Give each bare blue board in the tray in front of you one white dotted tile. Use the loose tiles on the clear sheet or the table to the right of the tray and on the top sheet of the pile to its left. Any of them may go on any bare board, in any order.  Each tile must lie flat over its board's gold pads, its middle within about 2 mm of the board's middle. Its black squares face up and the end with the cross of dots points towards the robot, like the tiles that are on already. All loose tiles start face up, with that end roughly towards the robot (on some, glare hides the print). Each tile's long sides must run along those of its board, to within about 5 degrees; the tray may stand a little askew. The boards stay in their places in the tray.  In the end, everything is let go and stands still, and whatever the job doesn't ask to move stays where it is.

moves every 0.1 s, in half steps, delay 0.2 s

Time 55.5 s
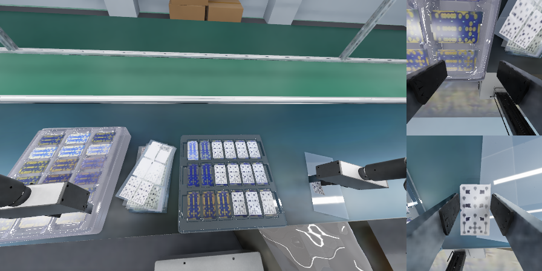C556 R606641297487598517598515485042e655594233 L417626265502600499599498512071e403598221

R464482495e477492516
R494496502
hold
hold
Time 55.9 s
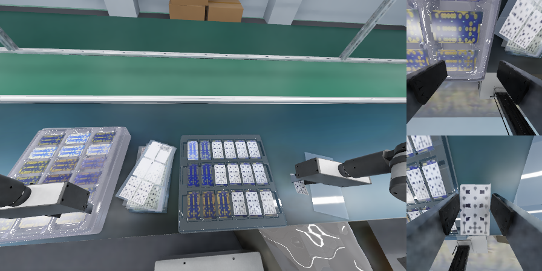C556 R594636295489598516598513489042e644591241 L417626265502600499599498512071e403598221

hold
R482506499e490502503
R430524493500496498500e455504511
R369540483502494494500e414506518
R324544469507490492500e382502520
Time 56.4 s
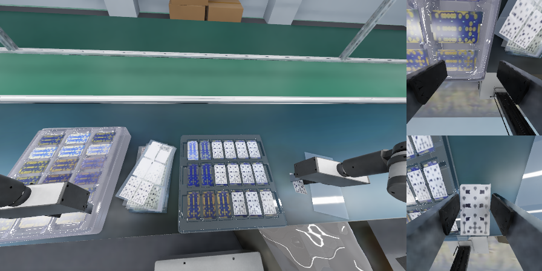C556 R588638295489598516599513489042e638592242 L417626265502600499599498512071e403598221

R303540458513486493500e365498510
R297528445516486495500e360492498
R318512443520486497500e373486487
R353500447520486499500e399486483
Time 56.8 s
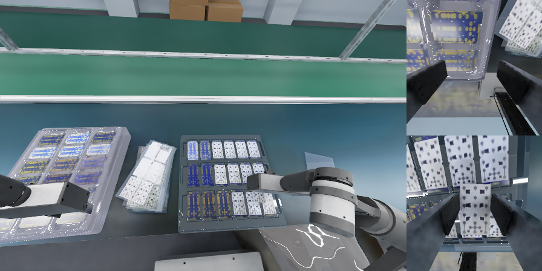C556 R543647285492596525600508498042e612591243 L417626265502600499599498512071e403598221

R410496465512490501500e439490486
R465498485504496500500e478496494
R494500498
hold
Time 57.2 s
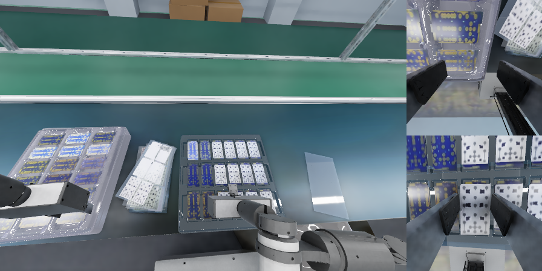C556 R527646279491594532600508504042e598589241 L417626265502600499599498512071e403598221

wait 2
R500506500e502508494
R500518498504500500500e499520484
R498520496e499522482
R500512498e499510490
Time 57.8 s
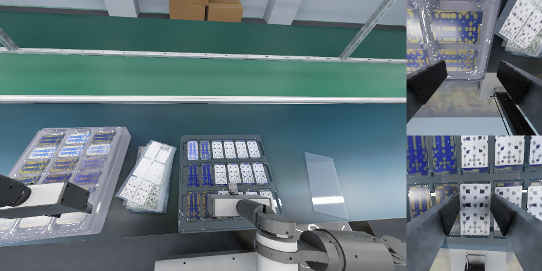C556 R527648280491594534600508504042e598590241 L417626265502600499599498512071e403598221

hold
hold
hold
hold
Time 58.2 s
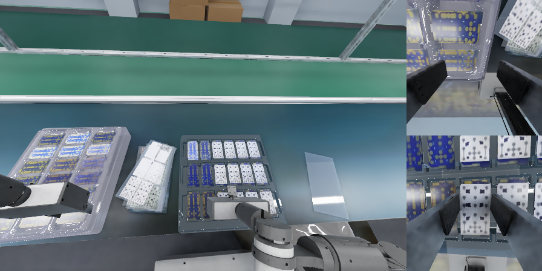C556 R527649280491593534600508504042e598592239 L417626265502600499599498512071e403598221

R500500500500500500514
hold
R500500500500500500495
R500500500500500500492
hold
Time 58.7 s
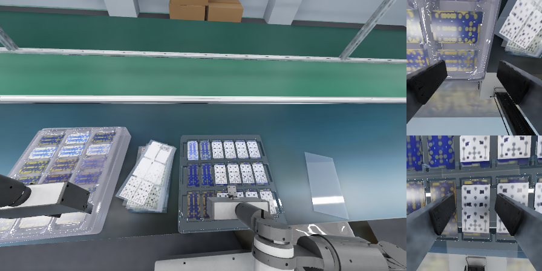C556 R527649280491593534600508504049e598592239 L417626265502600499599498512071e403598221

hold
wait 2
R500490500
R500480500
R500478500
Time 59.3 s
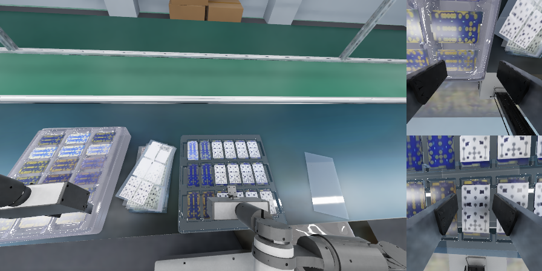C556 R527649279491594534600508504048e598592239 L417626265502600499599498512071e403598221

R500480500
R500490500e503486512
Re505488510
hold
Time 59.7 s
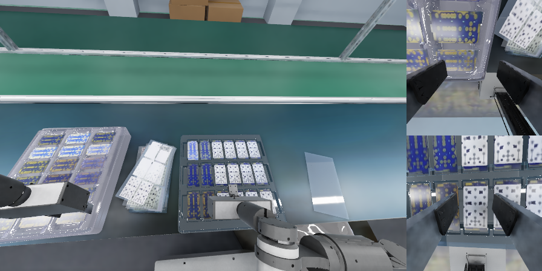C556 R526645279490594534600509504048e598591240 L417626265502600499599498512071e403598221

hold
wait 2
R516500503498500500500e512502503
R559500512492500497500e543510509
R613498522488500495500e581516514
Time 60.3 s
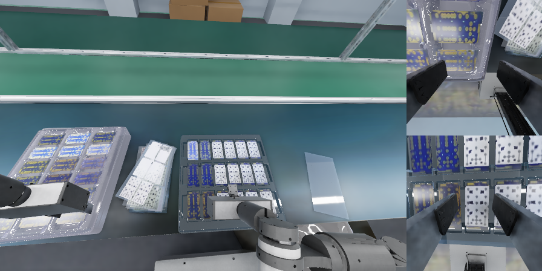C556 R528645279491594534600508504048e602590242 L417626265502600499599498512071e403598221

R657488525486502497500e616518510
R691476526488502495500e640516502
R707462521492500495500e647508491
R706454511496500494500e644500476
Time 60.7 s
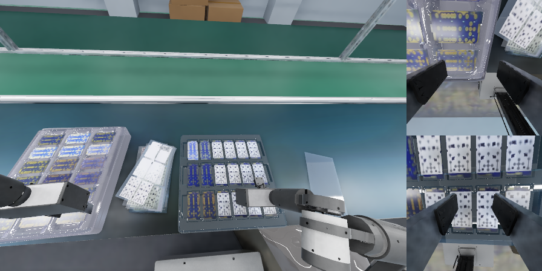C556 R559641284494597525600506504048e622592243 L417626265502600499599498512071e403598221

R684448501503500492500e627494469
R647454495505498492500e596490469
R589472494502498494500e560492478
R532490496e523496492
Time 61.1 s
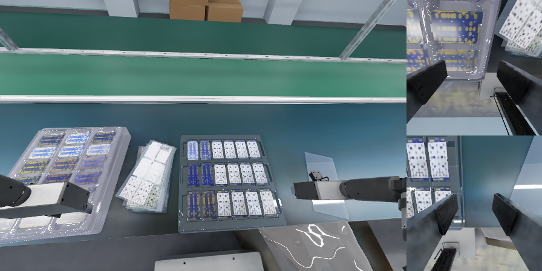C556 R597631285498597525600501506048e646592239 L417626265502600499599498512071e403598221

R506498498
hold
hold
hold
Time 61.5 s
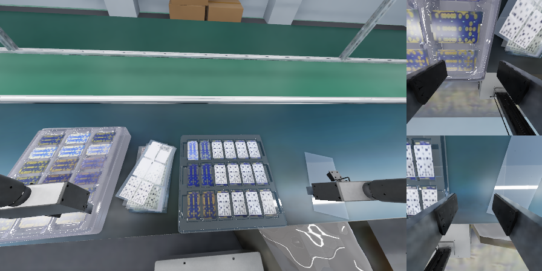C556 R601629285498597525600500506048e651592237 L417626265502600499599498512071e403597222

L511500513500502500500e504496506
L539504545506506496500e507486519
L568506579513510491500e512478529
L587506599515512489500e517472537
L589508597515512491500e519468537
L574506582515510493500e516472531
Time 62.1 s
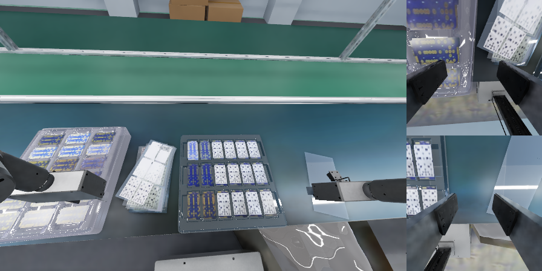C556 R601629285498597525600500506048e651592237 L432628283509599508600491504071e405593227

L546502551510506497500e509482519
L517500517e503492508
L502498504
hold
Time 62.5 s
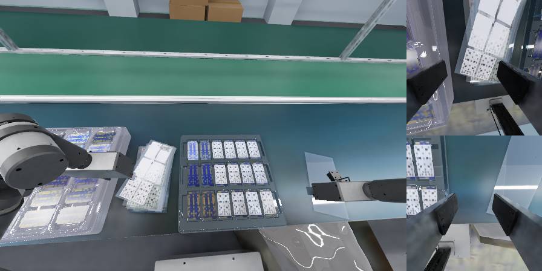C556 R601629285498597525600500506048e651592237 L441629292511599513599489499071e407590231

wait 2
L504502502e500500500
L515506515502502498500e502498502
L528512530506504496500e506494506
L537518543510506497500e507490511
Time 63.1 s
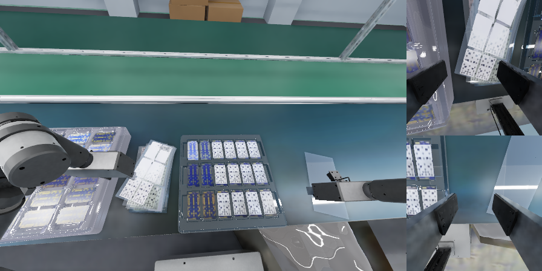C556 R601629285498597525600500506048e651592237 L442629293511598513599489499071e408589232

L546522555512506499500e511486515
L552526562514508499500e515482517
L553528570516508497500e515482517
L553530574518508497500e517480519
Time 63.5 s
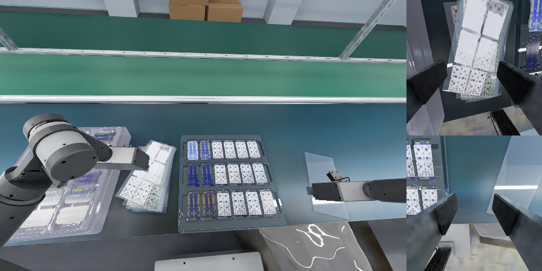C556 R601629285498597525600500506048e651592237 L454635306515596522599487491071e410586235

L551528576520510499500e519478519
L543528575522510502500e519478519
L539522575524510502500e519478517
L533520571522512504500e519478517
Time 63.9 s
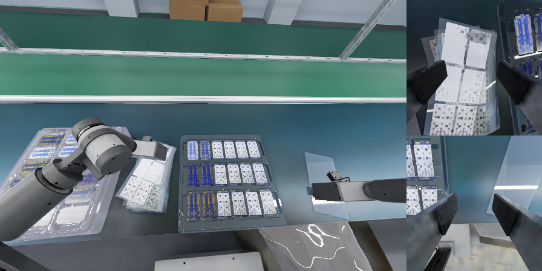C556 R601629285498597525600500506048e651592237 L463641320517593534598488483071e413582238

L525514568522512504500e519478515
L518510561522510504500e515482513
L512506551520508503500e513484511
L509502543516508503500e511486509
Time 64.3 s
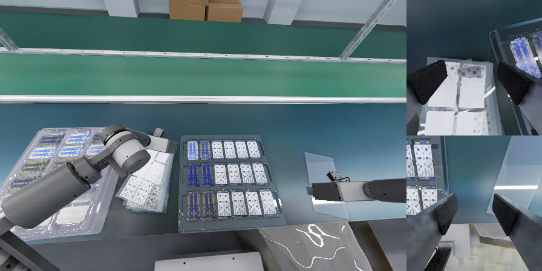C556 R601629285498597525600500506048e651592237 L468645336518585549596495473071e417577242

L506500530512506503500e512488507
L503498516506504502500e508494505
L500498506e504498502
hold
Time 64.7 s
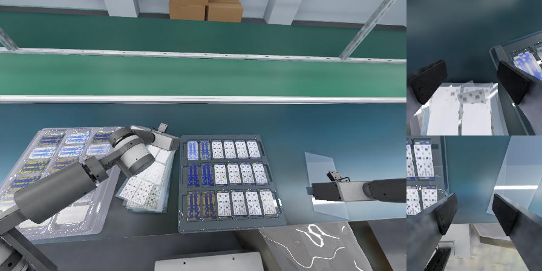C556 R601629285498597525600500506048e651592237 L470645341518582554595500468071e419576243

hold
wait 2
L496510494e492508495
L489526479e479520486
L488528475e475522486
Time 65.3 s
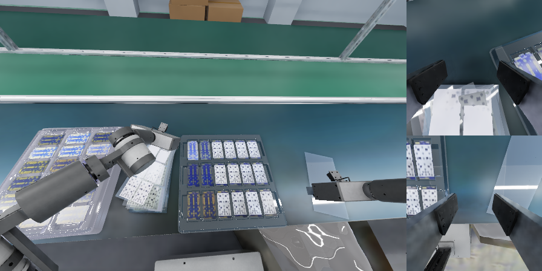C556 R601629285499597525600500506048e651592237 L470646341519582555595500468071e418576242

L493514487e488512493
L498504498
hold
hold
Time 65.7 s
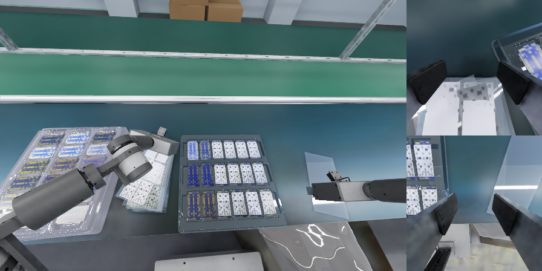C556 R601629285499597525600500506048e651592237 L468648339519582555595500468071e416578241

hold
L498502500e498500500
L498504500e500502500
L500504500e500502498
Le500502500
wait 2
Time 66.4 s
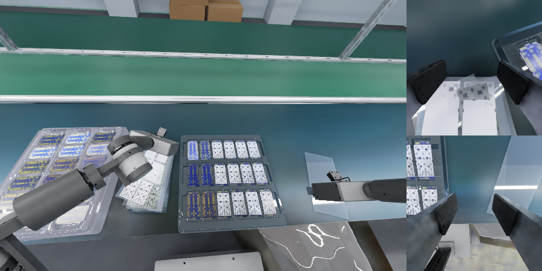C556 R601629285499597525600500506048e651592237 L468649338519582554595500468071e415579240

hold
hold
L497500492e492504495
L493500479e479508490
L493500479e477508490
L495502492e490504495
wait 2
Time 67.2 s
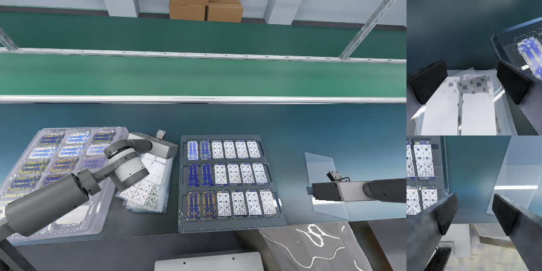C556 R601629285499597525600500506048e651592237 L468649336519582555595499468071e412580239

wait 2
L499502492e492504495
L493502479e479508490
L492502477e479508488
L495502490e490504493
